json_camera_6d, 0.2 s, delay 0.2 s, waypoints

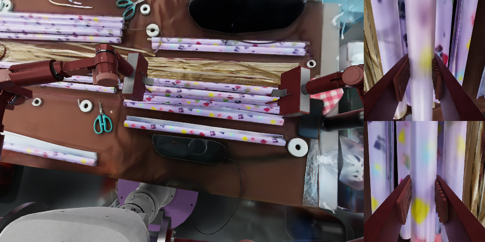R 364 -89 754, -28 10 95, 11 -98 13, 23. L -145 -142 788, 23 16 96, -11 98 -14, 23. Base. Camera 820, -5 -14 -99
{"right": {"position": [0.364, -0.089, 0.754], "rotation": [-0.953, -0.144, -0.268, 0.111, -0.985, 0.135], "gripper": 0.023}, "left": {"position": [-0.145, -0.142, 0.788], "rotation": [0.968, 0.076, -0.240, -0.113, 0.984, -0.141], "gripper": 0.023}, "base": [0.000, 0.000, 0.000]}

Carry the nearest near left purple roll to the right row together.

{"right": {"position": [0.378, -0.089, 0.754], "rotation": [-0.950, -0.156, -0.270, 0.122, -0.983, 0.137], "gripper": 0.018}, "left": {"position": [-0.131, -0.142, 0.787], "rotation": [0.968, 0.076, -0.238, -0.111, 0.984, -0.137], "gripper": 0.018}, "base": [0.000, 0.000, -0.001]}
